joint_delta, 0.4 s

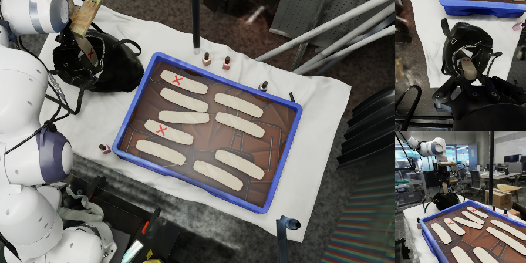R joints 14 25 9 -88 -1 112 -68, 630 246 231, -3 3 -100, -100 3 3, 42. Camera 229 -324 1272, 21 7 -97, 33 -95 0

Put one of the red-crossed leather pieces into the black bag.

R507525490442475593520483
